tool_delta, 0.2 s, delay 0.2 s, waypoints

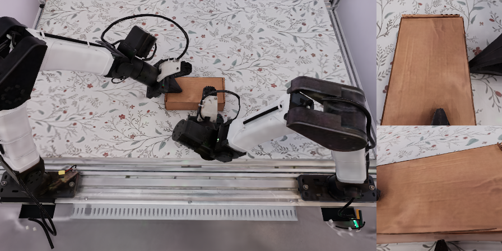R 47 724 411, -11 46 88, 98 20 2, 0. L -19 687 460, 75 67 0, -2 1 -100, 0. Camera 750, 2 90 45, 100 -2 0

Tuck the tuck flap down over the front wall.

R502499503500500502500 L497501501499499498500
